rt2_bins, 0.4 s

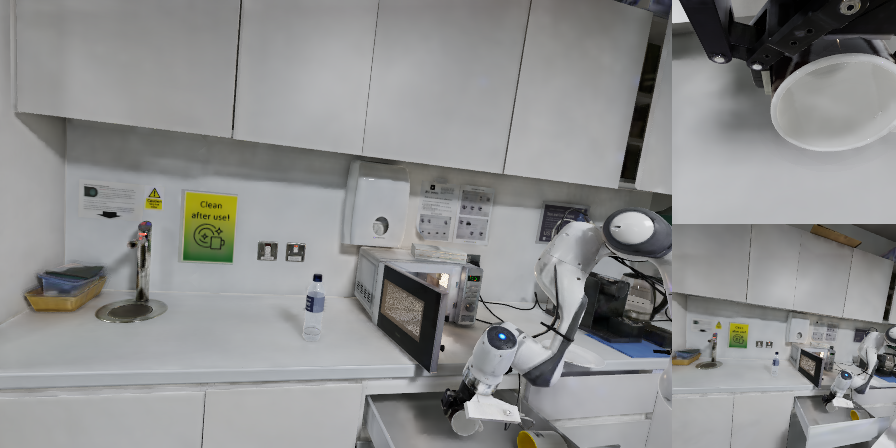R 452 134 -122, 35 -18 -92, -48 -88 -1, 81. Camera -115 962 509, 86 -50 -11, -49 -87 11

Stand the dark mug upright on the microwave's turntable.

0 112 127 169 88 123 187 136
